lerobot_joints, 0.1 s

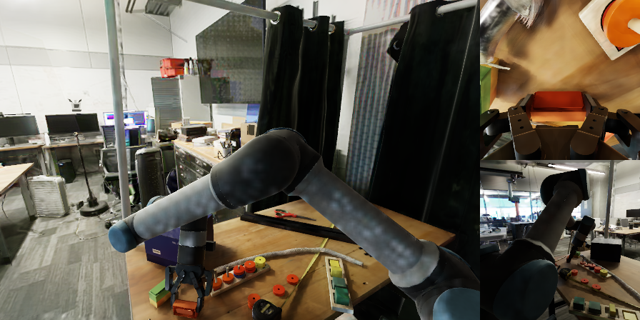R joints -338 -144 -66 114 -114 -103, 532 178 22, -24 35 -91, -83 -56 1, 60. Camera 54 429 552, 70 -67 -25, -70 -71 -2
{"j1.pos": -338.2, "j2.pos": -144.0, "j3.pos": -65.6, "j4.pos": 113.6, "j5.pos": -114.3, "j6.pos": -103.3, "grip.pos": 71}

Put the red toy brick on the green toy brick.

{"j1.pos": -336.2, "j2.pos": -139.4, "j3.pos": -68.6, "j4.pos": 116.2, "j5.pos": -109.6, "j6.pos": -104.9, "grip.pos": 24}
